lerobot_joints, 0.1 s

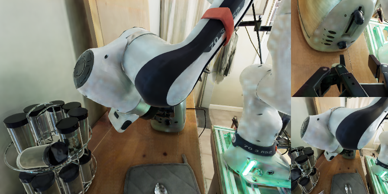R joints 18 2 16 -132 -23 89 -50, 326 89 129, -30 -68 -66, -94 8 34, 44. Camera 247 516 416, 29 -85 -43, -95 -32 -2
{"j1.pos": 17.6, "j2.pos": 1.6, "j3.pos": 16.4, "j4.pos": -131.7, "j5.pos": -23.5, "j6.pos": 89.3, "j7.pos": -49.6, "grip.pos": 50}

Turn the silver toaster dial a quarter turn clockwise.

{"j1.pos": 19.3, "j2.pos": 8.6, "j3.pos": 18.0, "j4.pos": -132.2, "j5.pos": -31.4, "j6.pos": 87.5, "j7.pos": -57.6, "grip.pos": 51}
